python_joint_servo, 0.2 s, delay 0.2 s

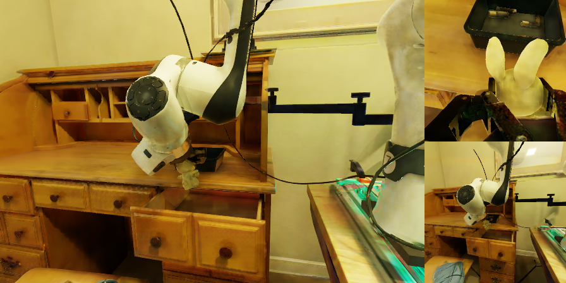R joints 6 25 -8 -136 -89 128 -23, 481 -185 63, 16 -82 -55, -98 -21 2, 46. Camera 238 407 246, 26 -95 -18, -97 -26 -2
arm.servo_j([0.099, 0.435, -0.137, -2.368, -1.547, 2.242, -0.410])
arm.gripper.move(0.046)

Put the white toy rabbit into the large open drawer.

arm.servo_j([0.088, 0.425, -0.150, -2.383, -1.621, 2.290, -0.371])
arm.gripper.move(0.007)
